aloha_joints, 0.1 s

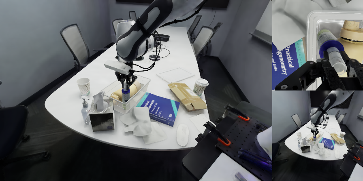R joints 23 47 -7 -94 6 141 82, 653 200 165, 0 0 -100, 94 34 0, 27. Camera 131 572 597, 62 -53 -58, -63 -78 4
[0.404, 0.825, -0.126, -1.642, 0.110, 2.462, 1.433, 0.30]

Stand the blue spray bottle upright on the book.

[0.411, 0.781, -0.133, -1.664, 0.105, 2.437, 1.438, 0.00]
